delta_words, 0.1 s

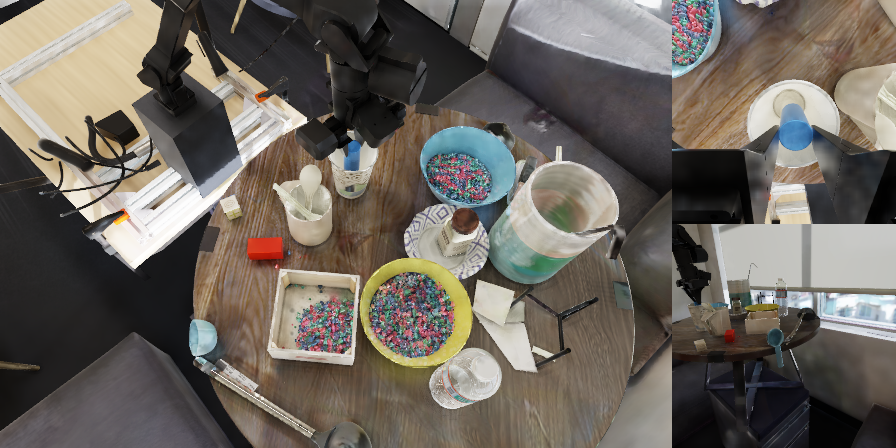R 33 616 465, 6 100 -6, -77 1 -64, 25. Camera 744, 1 89 45, 100 -1 0

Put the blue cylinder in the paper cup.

R down 14 near 1 tipleft 1 close 25
